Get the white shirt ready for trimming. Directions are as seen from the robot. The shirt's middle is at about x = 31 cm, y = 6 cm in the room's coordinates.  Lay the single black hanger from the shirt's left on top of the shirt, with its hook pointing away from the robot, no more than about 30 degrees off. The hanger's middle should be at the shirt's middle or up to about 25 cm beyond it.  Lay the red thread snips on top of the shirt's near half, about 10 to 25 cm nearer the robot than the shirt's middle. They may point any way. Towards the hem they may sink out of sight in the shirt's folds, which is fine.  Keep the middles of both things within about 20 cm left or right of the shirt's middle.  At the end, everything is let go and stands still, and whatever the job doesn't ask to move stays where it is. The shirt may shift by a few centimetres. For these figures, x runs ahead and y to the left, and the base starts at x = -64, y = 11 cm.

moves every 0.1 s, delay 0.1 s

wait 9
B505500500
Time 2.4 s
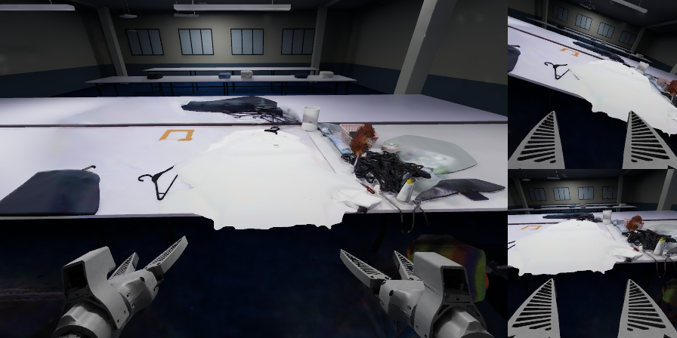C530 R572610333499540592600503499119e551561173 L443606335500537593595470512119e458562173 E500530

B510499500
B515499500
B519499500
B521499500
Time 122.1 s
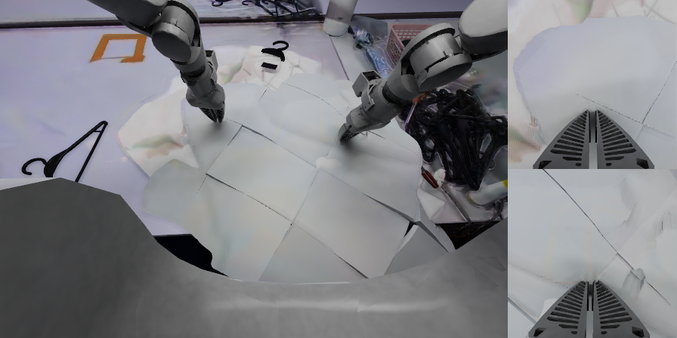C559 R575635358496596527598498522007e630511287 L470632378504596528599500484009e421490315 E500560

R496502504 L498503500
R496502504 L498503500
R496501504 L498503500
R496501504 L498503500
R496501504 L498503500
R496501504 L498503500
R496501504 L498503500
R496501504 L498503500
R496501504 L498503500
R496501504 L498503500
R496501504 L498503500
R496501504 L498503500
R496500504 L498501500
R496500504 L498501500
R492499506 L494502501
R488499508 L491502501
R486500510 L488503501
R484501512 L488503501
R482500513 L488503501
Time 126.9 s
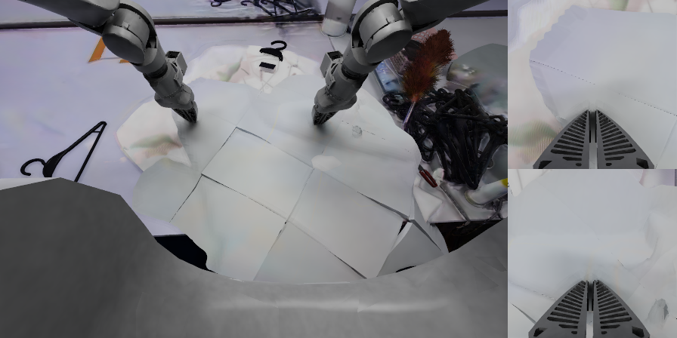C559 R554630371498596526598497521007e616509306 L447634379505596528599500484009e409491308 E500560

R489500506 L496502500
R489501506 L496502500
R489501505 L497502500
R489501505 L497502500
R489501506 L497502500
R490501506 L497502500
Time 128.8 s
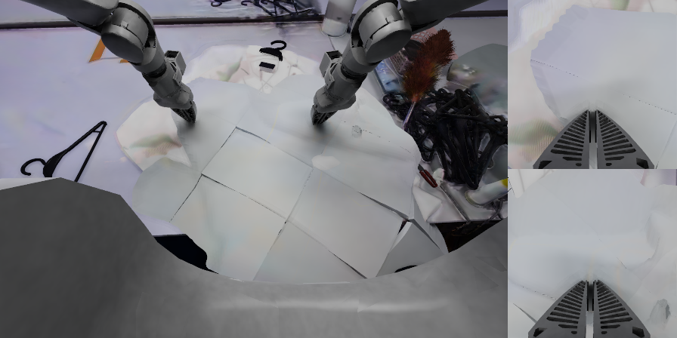C559 R553630371497596527598498521008e616509306 L446634379504596528599500484009e409491307 E500560

R491502505 L499502500
R492502505 L499502500
R492503505 L499502500
R492503505 L499502500
R492503505 L499502500
R492503505 L499502500
R492503505 L499503500
R492502505 L499503500
R492502505 L499502500
R492502505 L499502500
R492503505 L499502500
R492503505 L499502500
R493503505 L500502500
R492503505 L500502500
R492503505 L499502501
R493503505 L499502501
R493502505 L500502500
R492502505 L500502500
R492502505 L500502500
R493502505 L499502501
R493502505 L499502501
R493502505 L500502500
R493502504 L500502500
R493502504 L500503500
R493502505 L500502500
R495502503 L500502500
R498501501 L500502501
R500499499 L500502501
R501497498 L500502500
R501489499 L499502501
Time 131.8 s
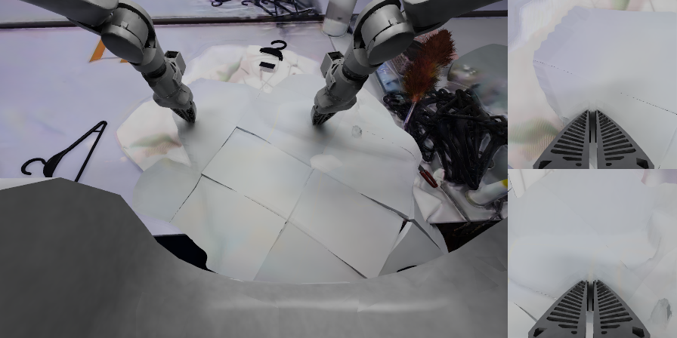C559 R554630371495596527598499521008e617509305 L446634379504596528599500484009e409491307 E500560

R502483499 L499503501
R501476501 L500503501
R501472503 L500502501
R500481504 L500502502
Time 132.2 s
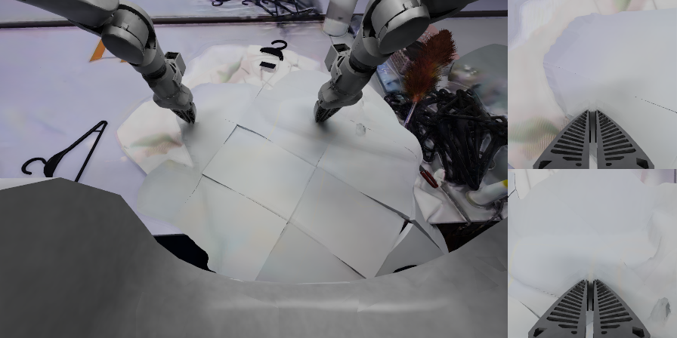C559 R554623369495596526598500521008e619507302 L446634378504596527599500484009e409491308 E500560

R499491506 L500502502
R499496505 L501502502
R499497504 L501503502
R499498504 L500503502
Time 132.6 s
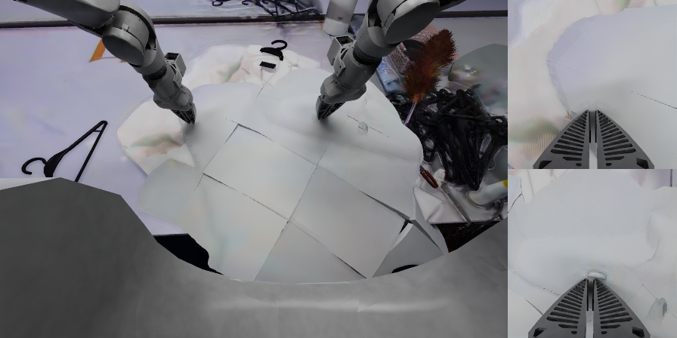C559 R555620369495596527598499521008e619505302 L446635378504596527599501484009e409492308 E500560

R498498504 L500502502
R499499503 L500502502
R500500502 L501503502
R500500502 L501503502
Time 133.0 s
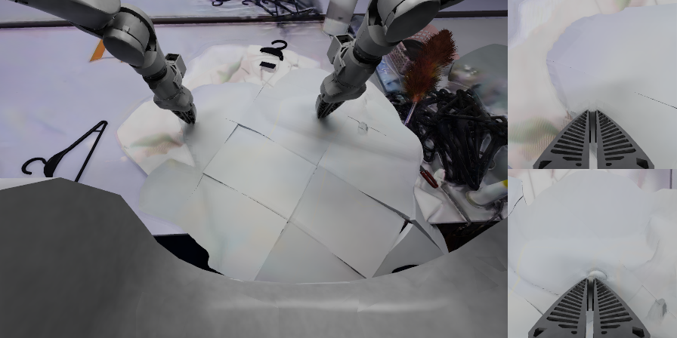C559 R554620369495596527598499521008e619505301 L446636378504596527599501484009e409492308 E500560

L500503501
L500502502e498497499
L500502501e498497499
L500502501e498497498
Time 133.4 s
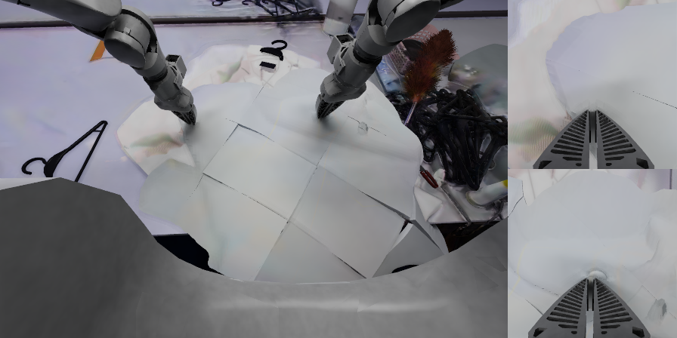C559 R554620369495596527598499521008e619505301 L446636379504596527599501484009e409492308 E500560

L501503501e498497498
L501503501e498497498
L501503501e497496498
L501502501e497496498
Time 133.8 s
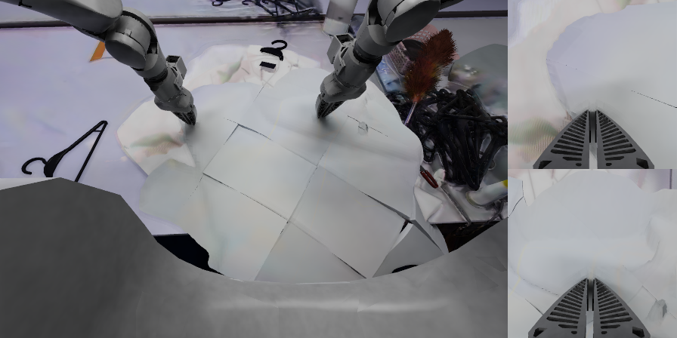C559 R554620369495596527598499521008e619505301 L446637379504596528599501484009e410493308 E500560

L501502501e497496497
L501502501e497495497
L501502501e497495497
L501502501e497495497
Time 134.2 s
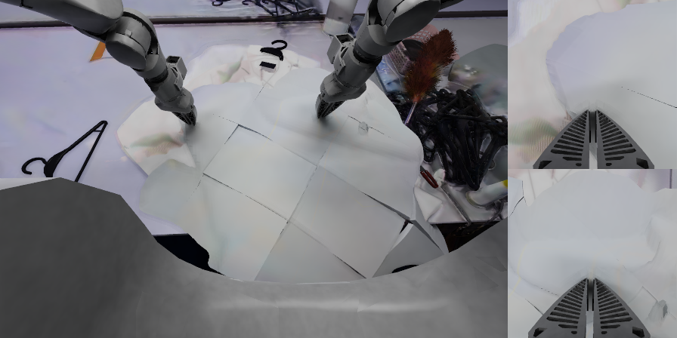C559 R554620369495596527598499521008e619505301 L446637379504596528599501484009e410493309 E500560

Le496495497
Le496495497
L500501501e496495497
L500500501e496495497
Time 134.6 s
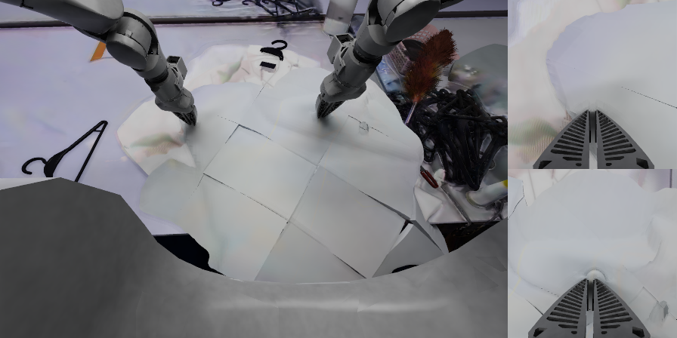C559 R554620369495596527598499521008e620505301 L446637379504596528599501484009e410493309 E500560

Le496495497
Le496495497
Le496495497
Re503514500
Re506529498
R503513491497500500500e507540497
R503513490497500500500e506543497
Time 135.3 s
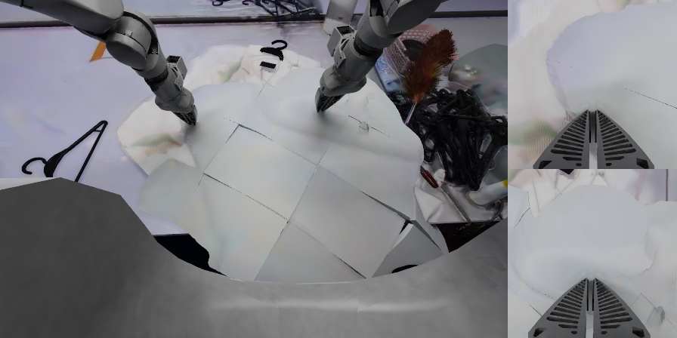C559 R553617372494595530598499522008e621510301 L446637379504596528599500484009e410493309 E500560

R505509494e504545496
R509509495e503547495
R510508496e501549494
R511505499
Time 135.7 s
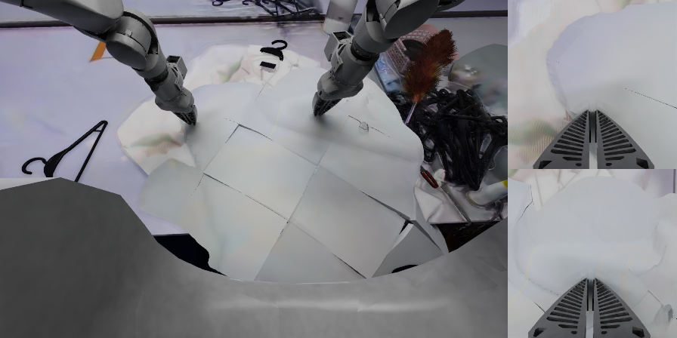C559 R552619370493596527597501522008e622522300 L446637379504596528599500484009e410493309 E500560

R509500504 L500502500
R506494508e499520499 L500502500
R504496506e499518500
R503501501
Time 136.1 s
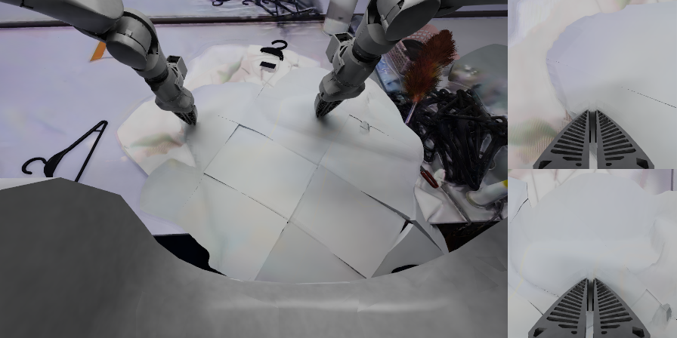C559 R553620370494596527598500522008e622528299 L446637379504596528599500484009e410493309 E500560

R501497504
R500495506 L499502500
R500498503 L499502500
L499502500
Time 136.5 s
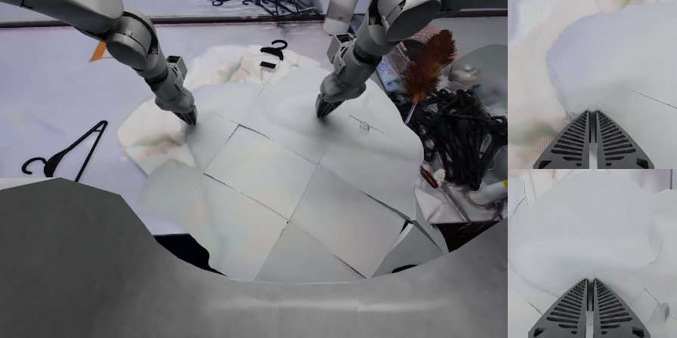C559 R554620370494596528598499522008e622530298 L446637379504596528599500484009e410493309 E500560

hold
hold
hold
hold
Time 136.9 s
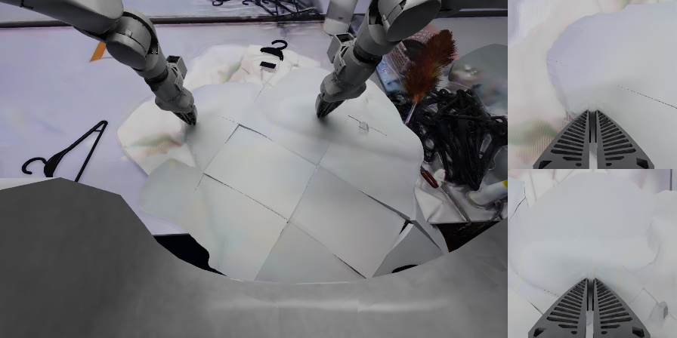C559 R554619370494596528598500522008e622530298 L446637379504596528599500484009e410493309 E500560

hold
hold
hold
hold
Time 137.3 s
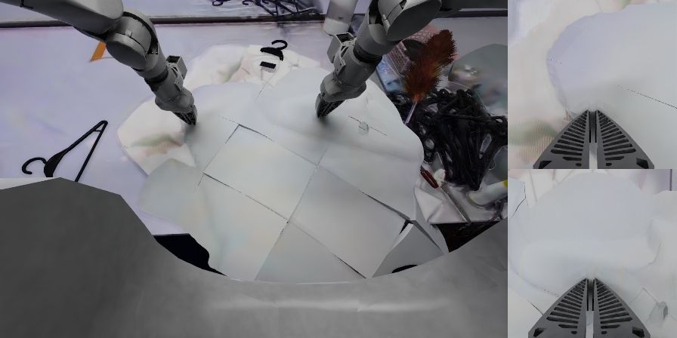C559 R554619370494596528598500521008e622530298 L446637379504596528599500484009e410493309 E500560

hold
hold
L500501500
R501492501
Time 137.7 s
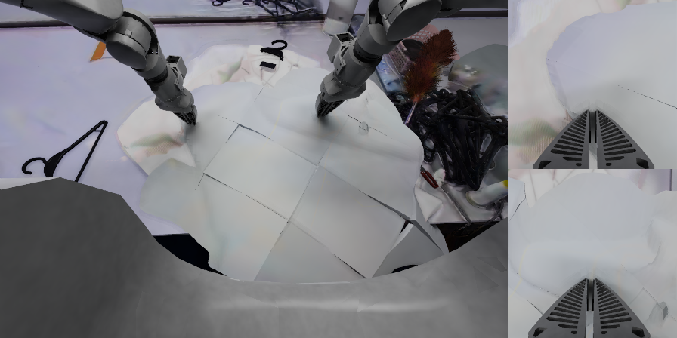C559 R554619370494596528598500521008e622530298 L446637379504596528599500484009e410493309 E500560

R502484501
R508463502e505466500
R513445503e508453496
R526439502504500500500
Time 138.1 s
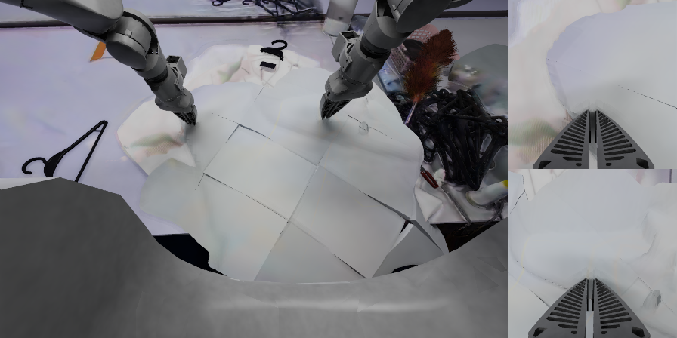C559 R557614366495597524598500521008e624524296 L446637379504596528599500484009e410493309 E500560

R540448494504500500500
R550461483
R551463481
R550462483503500500500
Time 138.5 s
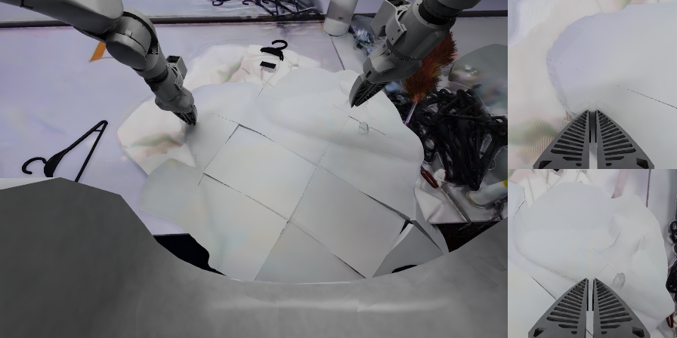C559 R573599359495597524598500521008e631516284 L446637379504596528599500484009e410493309 E500560

R548461485504500501500
R539462491504500501500
R532464498505500501500 L500500500
R521469505506500500500
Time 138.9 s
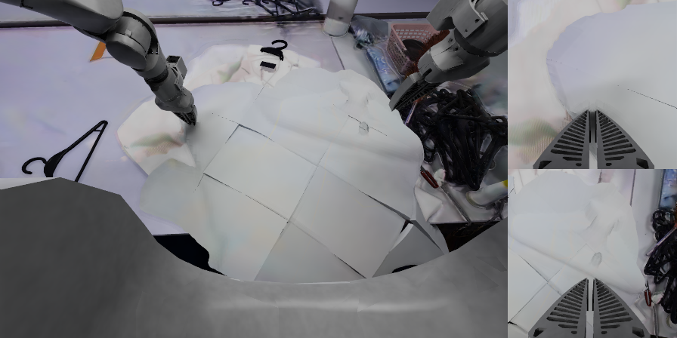C559 R591591348495597522598500521008e635515269 L446637379504596528599500484009e410493309 E500560

R514471510506500500500
R507483507504500500500
R503491506503500501500e500495495
R501493506e500496496 L500501500
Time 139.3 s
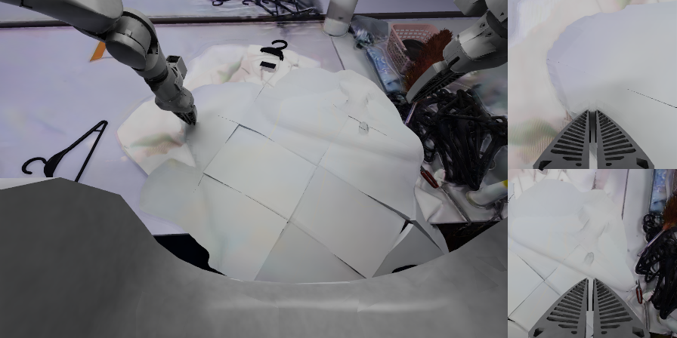C559 R595586347495597524598500521008e636513265 L446637379504596528599500484009e410493309 E500560

R500487510504500500500 L500502500
R500493506 L500502500
R500496504 L500502500
R499496504 L500503500
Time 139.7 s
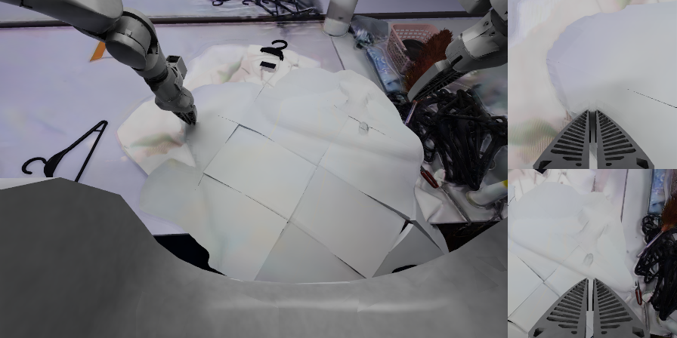C559 R596584349495596526598499521008e636513264 L446637379504596528599501484009e410493309 E500560

R499499502 L500503501
L500503501
L500501501
L500500501
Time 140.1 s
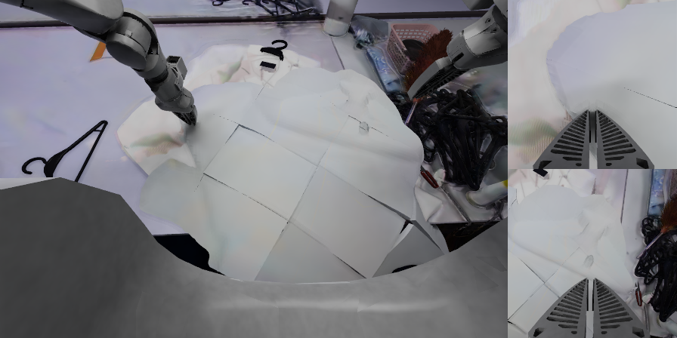C559 R595583349495596527598499521008e636513264 L446637379504596528599500484009e410493309 E500560

L500499501
L500498501
hold
L500500500
L500501500
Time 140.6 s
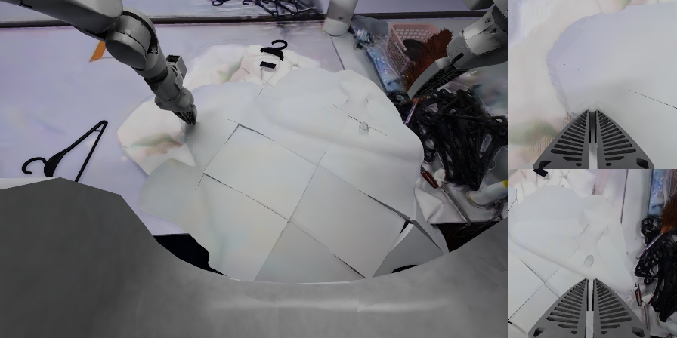C559 R596583349495596527598499521008e636513264 L446637379504596528599501484009e410493308 E500560

R501500502e500499502 L500502501
R502501504e500498503 L500502501
R504501506501501499500e500498503 L500502501
R507505507500502498500e500499504 L500502501
R508504510501502497500e500499505 L500502501
R512508511501502497500e500499506 L500502501
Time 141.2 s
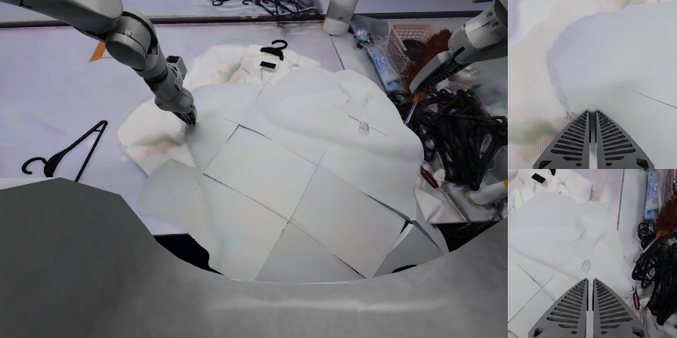C559 R597582353497595530598497520008e636512265 L446637378504596528599501484009e409493308 E500560

R513509513501503496500e500499506 L500502502
R512506517502503496500e500498508 L500502502
R515510518502503496500e499499509 L500501501
R514510520502503496500e499500510 L500500501
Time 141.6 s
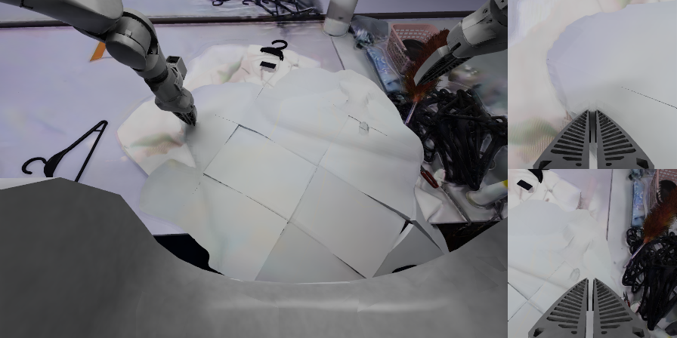C559 R602582360503593536598491516008e636511267 L446637379504596528599500484009e410493309 E500560

R515508524503503496500e499500512 L500499501
R515512524503503495500e499501513 L500498501
R513510527504503495500e498502514
R511510530504502495500e498503515 L500500500
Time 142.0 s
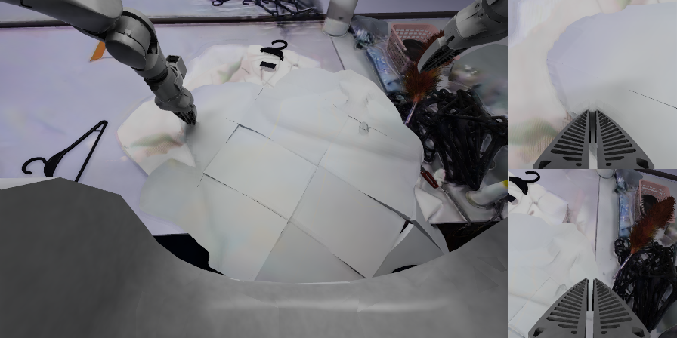C559 R609580374512589545598482509008e635511271 L446637379504596528599500484009e409493308 E500560

R509512532505501495500e497504516 L500501500
R507513533505501496500e497506516 L500502500
R502510536506500496500e496508517 L500502500
R500511538507500496500e496510518 L500503500
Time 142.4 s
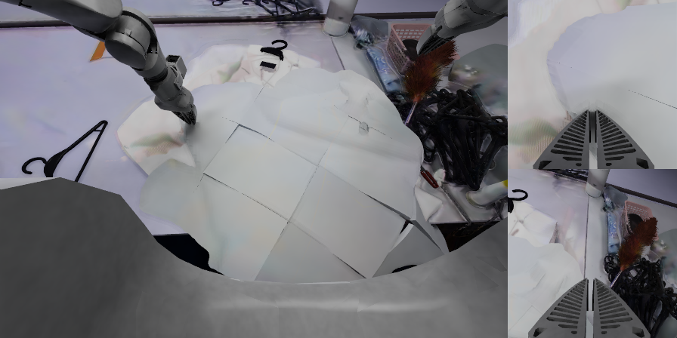C559 R612578388518582554597475506008e634512276 L446637379504596528599500484009e409493308 E500560

R495514538507499497500e496513518 L500503501
R491512540508498498500e495515518 L500503501
R487514540508497498500e494518518 L500502501
R482514539508496499500e494520517 L500502501
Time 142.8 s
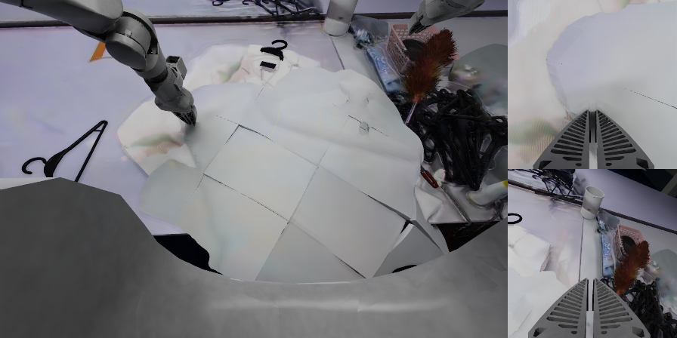C559 R610575407521571567595470503008e632515282 L446637379504596528599500484009e409493309 E500560

R477515538509496500500e493523516 L500501501
R474515537509495501500e493526515
R470516535509495502500e492529513 L500500501
R469517531509495503500e492532511
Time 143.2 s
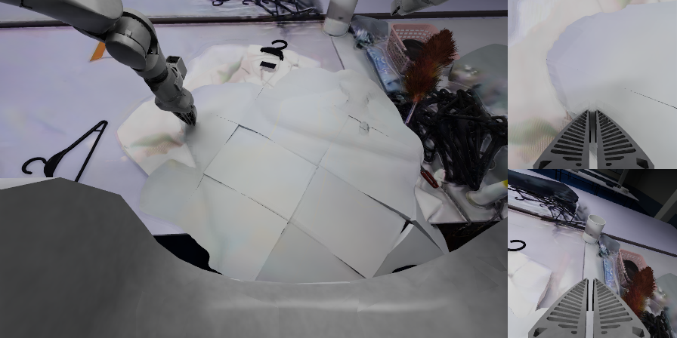C559 R602570425517557580595468503008e630523288 L446637379504596528599500484009e409493309 E500560

R467517528510495504500e492535507
R469517524510495504500e492537504
R470517520510495505500e491539501 L500501501
R474517515510495506500e491540497
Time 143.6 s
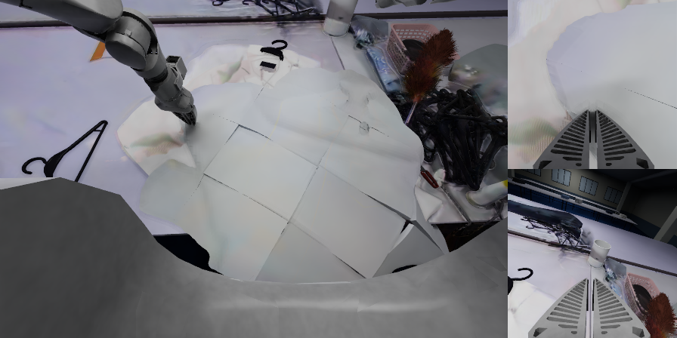C559 R590565439508540591596472504008e626535291 L446637379504596528599500484009e409493308 E500560

R479518511509496506500e491541493
R486518506509497506500e491541490 L500501501
R492517502510498506500e491542485 L500502501
R499518497509499505500e491541480 L500502501
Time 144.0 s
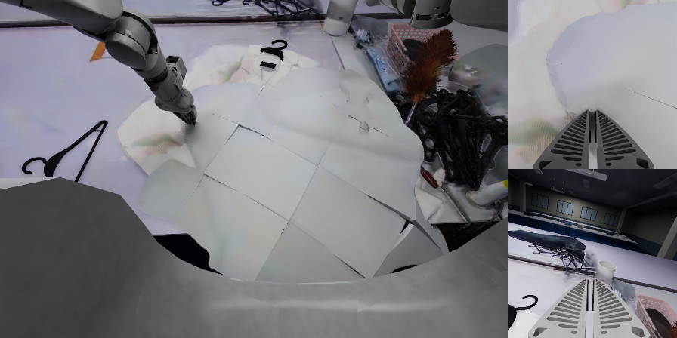C559 R583559445501521598598478504008e623549288 L446637379504596528599500484009e409493308 E500560

R507520492509500504500e491540476 L500502501
R515520487509501504500e492538471
R523522481508502503500e493536467 L500501501
R530523476507503501500e493533463
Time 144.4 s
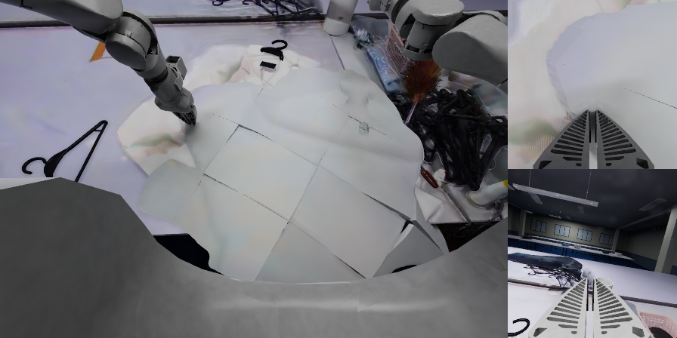C559 R587554443501501600598482499008e620562280 L446637379504596528599500484009e409493309 E500560

R536526471507504499500e494530459
R541527467506505497500e494526456 L500500501
R544528462505505495500e495522454
R546529457504505494500e496518451
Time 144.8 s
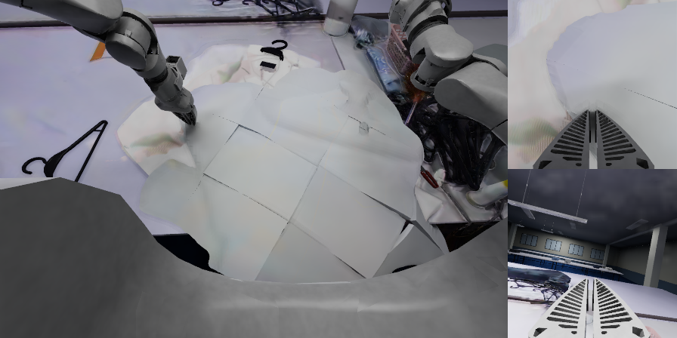C559 R603552432507484599597480490008e618572265 L446637379504596528599500484009e409493309 E500560

R546531453503505492500e497513449
R545530450502505489500e497508448
R542530447500505488500e498504447
R540530445498504486500e498499446
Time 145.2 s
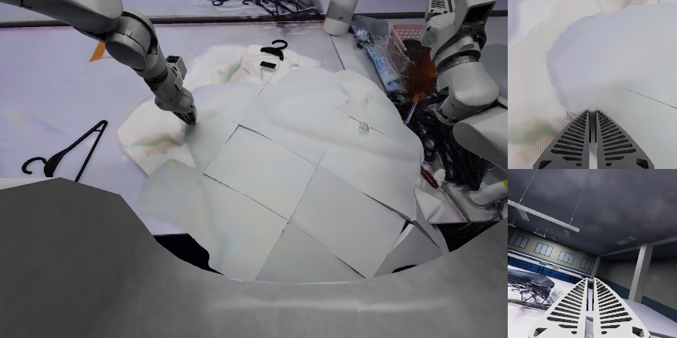C559 R621552415511473596593467481008e617576247 L446637379504596528599500484009e409493308 E500560

R535530444497503484500e499494447
R531530444496502483500e499490448
R527530444494502482500e500485449
R524531445492501482500e500481451
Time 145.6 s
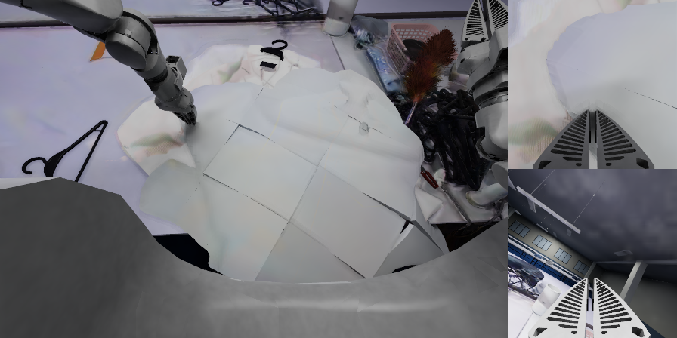C559 R634555394508469595581446476008e617574229 L446637379504596528599500484009e409493308 E500560

R519532447490500481500e500477453
R515531448489499480500e500474456
R512532449488498481500e501471459
R510533451488497481500e501469462
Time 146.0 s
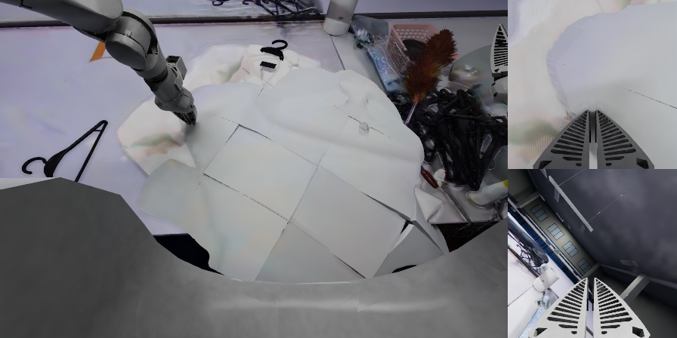C559 R640559374499476597562424482008e618566212 L446637379504596528599500484009e409493308 E500560

R508534453487496481500e501467466
R508532454485496482500e501466469
R507532455485496482500e500464471
R506533456485496483500e501464475
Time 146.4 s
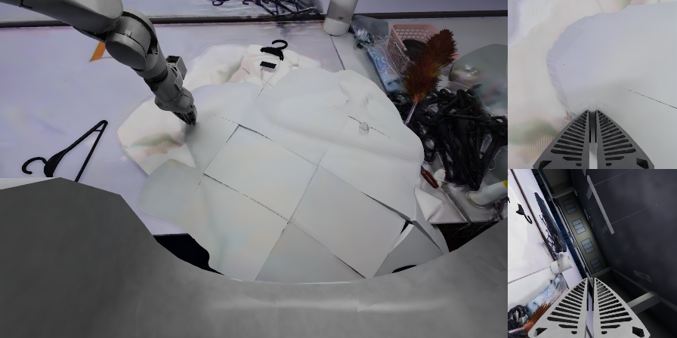C559 R643567357489492599540408497008e618554200 L446637379504596528599500484009e409493308 E500560

R506531458485495484500e501464479 L500501501
R507530459484495485500e501465482
R507529460485496486500e500466485
R508527462486496488500e500468487
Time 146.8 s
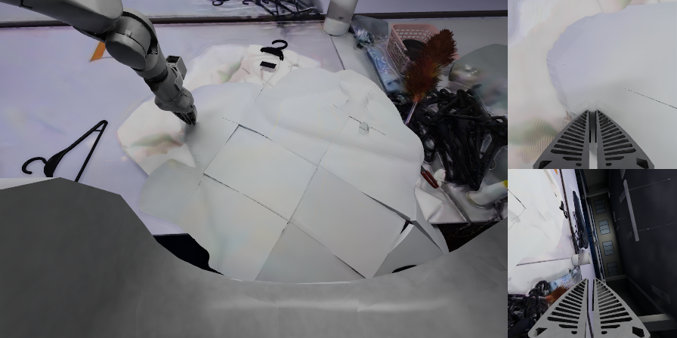C559 R644575343482513598517403516008e619542193 L446637379504596528599500484009e409493309 E500560

R507523465486496489500e501470490 L500501501
R508521467487496490500e501472493
R507519470488496491500e500474494
R507517473489497492500e500477496
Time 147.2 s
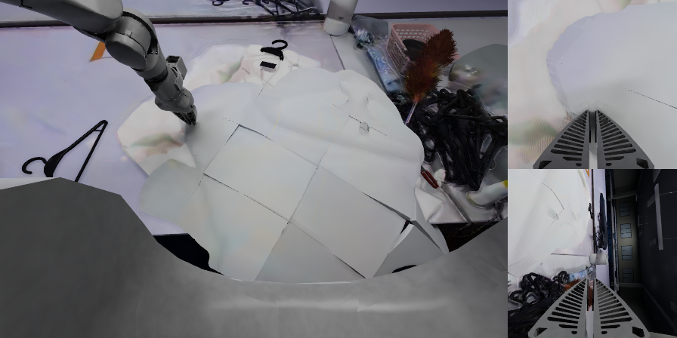C559 R646581331479530593500405531008e619532189 L446637379504596528599501484009e409493309 E500560

R507515477491498493500e500480496
R506512481493498495500e500484498 L500501500
R504508486494499497500e500487499
R505506490496500498500e500491499 L500501501
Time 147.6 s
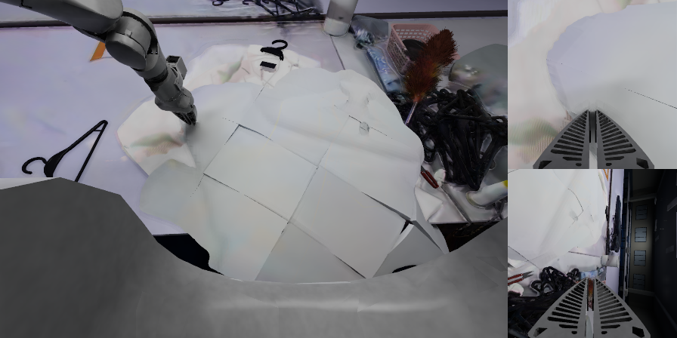C559 R647585324479541589491409540008e619527188 L446637379504596528599501484009e409493309 E500560

R503505493e500494500
R502503496
R502502497 L500502501
R502502497
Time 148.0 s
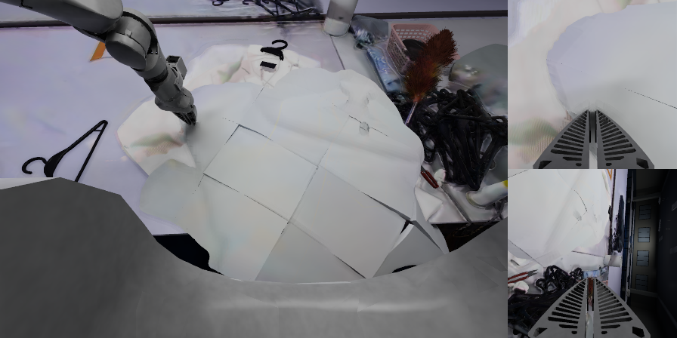C559 R648586323479542588490409541008e619525188 L446637379504596528599501484009e409493309 E500560

R503502497
R502502498 L500501501
L500500501
L500499501
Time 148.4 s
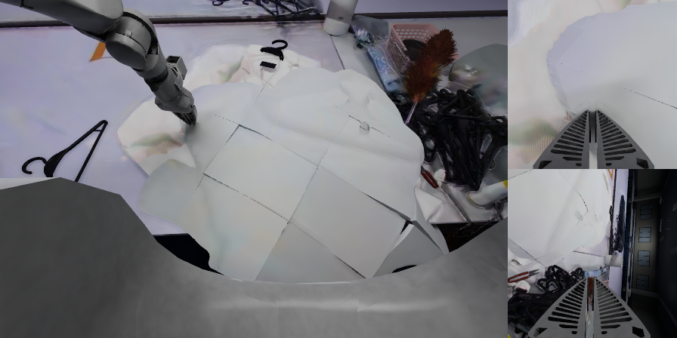C559 R648586322479543588490410542008e619525188 L446637379504596528599501484009e409493309 E500560

hold
hold
hold
hold
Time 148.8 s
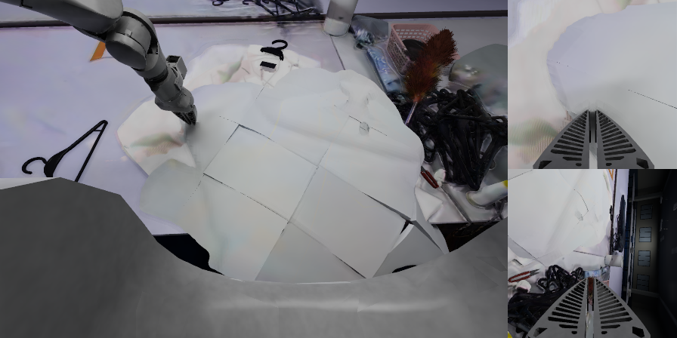C559 R648587322480543588490410542008e619525188 L446637379504596528599501484009e409493309 E500560

hold
R501507501500500500507 L500501500
R502514501500500500507
R502530503500500500524e498535507 L500502500
R504539506501500500521e498547511 L500502500
R505540511503500500532 L500503500
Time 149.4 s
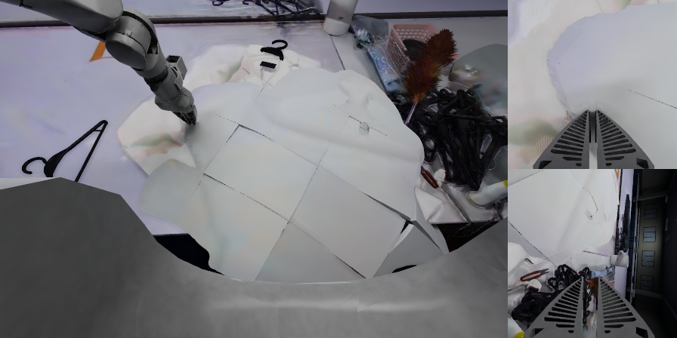C559 R650597320480546586489411545027e619530189 L446637379504596528599501484009e409493309 E500560

R506539512503500500523 L500503500
R505533512503500500526 L500502501
R505526512503500500516
R503515511502500500512
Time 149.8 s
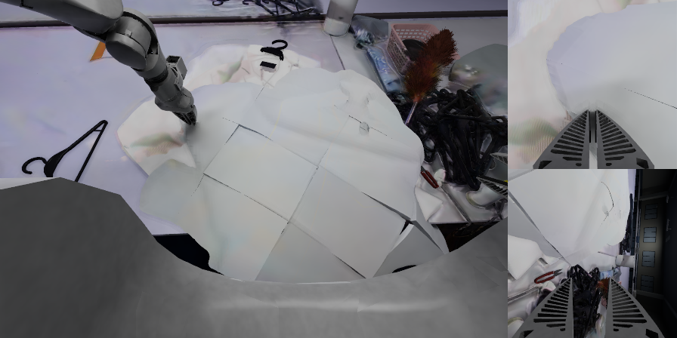C559 R651615320480546587489411544062e619542193 L446637379504596528599501484009e409493309 E500560

R502508510502500500506 L500501500
R501502509
R500499508
R499497508 L500501500
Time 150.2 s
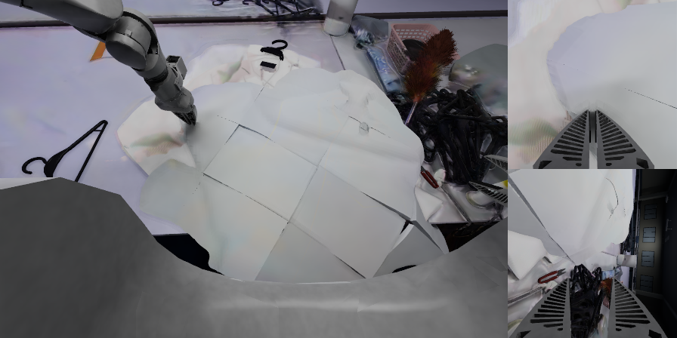C559 R652619321480545587489411544070e620545196 L446637379504596528599501484009e409493309 E500560

R499498507 L500500500
R499498507
R499498507 L501501500
R500498505 L500502500
R500499503 L500502500
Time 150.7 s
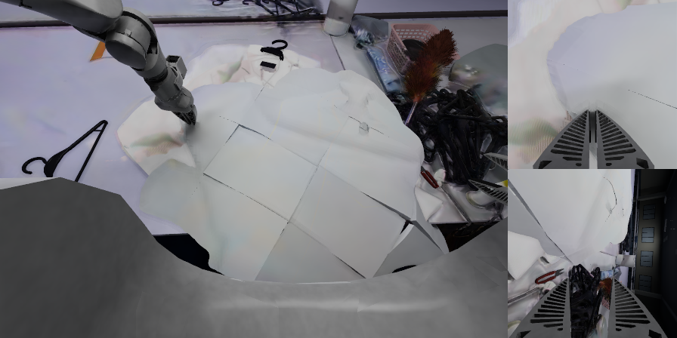C559 R652618322479544587489410543070e620546196 L446637379504596528599500484009e409493309 E500560

R500500502 L500502500
L500502500
L500503501
L500502501
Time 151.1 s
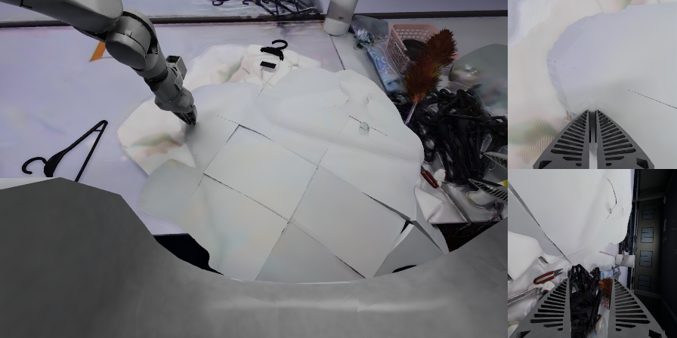C559 R652618322479544588489410543070e620546196 L446637379504596528599500484009e409493309 E500560

hold
L500500501
L500498501
R498504504501498501506 L500497501
